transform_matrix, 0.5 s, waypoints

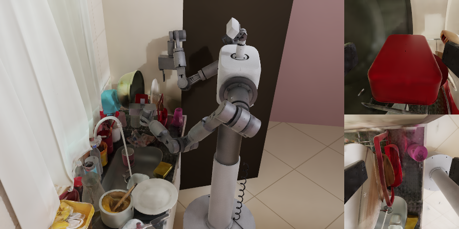R 401 -430 342, -1 0 -100, -100 2 1, 94. L 575 -247 270, 29 -95 -15, -96 -27 -12, 93. Camera 116 1552 1426, 12 -82 -56, -99 -14 0
right matrix: -0.024 -1.000 -0.012 0.401 -1.000 0.024 -0.003 -0.430 0.003 0.012 -1.000 0.342; gripper: 0.094
left matrix: -0.071 -0.955 0.287 0.575 -0.180 -0.271 -0.946 -0.247 0.981 -0.119 -0.153 0.270; gripper: 0.093

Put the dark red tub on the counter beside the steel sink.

left matrix: -0.071 -0.955 0.287 0.575 -0.177 -0.272 -0.946 -0.251 0.982 -0.118 -0.150 0.254; gripper: 0.094
